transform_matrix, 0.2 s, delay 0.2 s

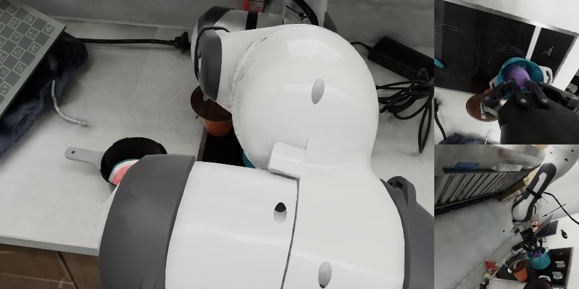R 687 -45 64, 0 2 -100, -97 -23 0, 25. Camera 77 -34 758, 64 10 -76, 14 -99 -1
matrix: 0.225 -0.974 -0.004 0.687 -0.974 -0.225 0.024 -0.045 -0.025 -0.001 -1.000 0.064; gripper: 0.025

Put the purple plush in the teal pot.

matrix: 0.225 -0.974 -0.004 0.687 -0.974 -0.225 0.028 -0.045 -0.028 -0.003 -1.000 0.053; gripper: 0.063
